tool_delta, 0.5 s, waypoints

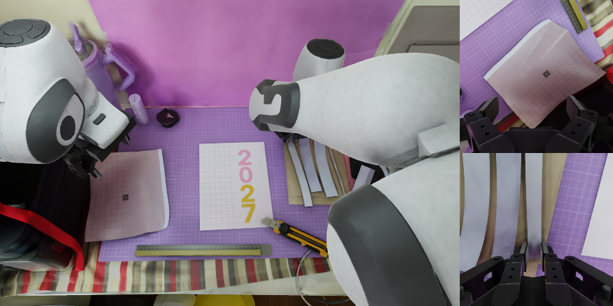R 177 726 440, -1 100 1, -98 -1 -19, 17. L -252 581 301, 0 100 0, -52 0 -86, 85. Camera 757, 1 88 47, 100 -1 0

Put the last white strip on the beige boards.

R504500494501502501484 L500500500500499501500
